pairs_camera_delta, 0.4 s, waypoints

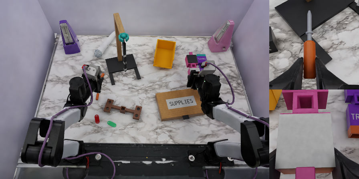R 302 -68 981, -3 -70 71, 100 -2 3, 50. L -168 -58 966, 38 -68 63, 92 34 -20, 13. Camera 936, 1 -50 -87

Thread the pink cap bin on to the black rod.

R: position x=-60 y=+12 z=-1 rotation rx=-0.5 ry=-2.2 rz=-3.2 grip=-12 | L: position x=+16 y=-22 z=-18 rotation rx=+5.1 ry=+2.8 rz=+1.9 grip=-12
